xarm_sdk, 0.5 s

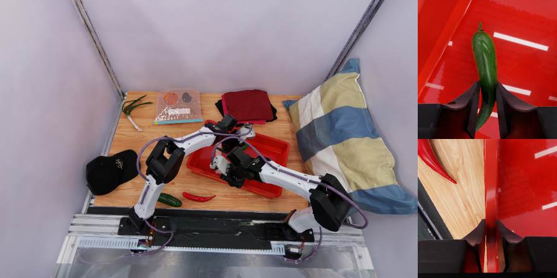R 190 -64 67, 13 44 -89, 95 -30 -1, 13. L 358 -83 61, 14 -62 -77, -97 -25 2, 23. Camera -166 32 995, 53 1 -85, 3 -100 1
right.set_servo_cartesian([189.7, -64.2, 67.0, -179.2, -27.1, 71.9])
right.set_gripper_position(129)
left.set_servo_cartesian([358.3, -83.4, 60.9, 178.4, -39.4, -74.4])
left.set_gripper_position(220)

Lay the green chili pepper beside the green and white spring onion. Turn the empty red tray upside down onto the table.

right.set_servo_cartesian([192.4, -63.1, 72.9, -180.0, -27.6, 72.3])
right.set_gripper_position(0)
left.set_servo_cartesian([352.9, -82.7, 107.6, 180.0, -41.0, -75.5])
left.set_gripper_position(0)
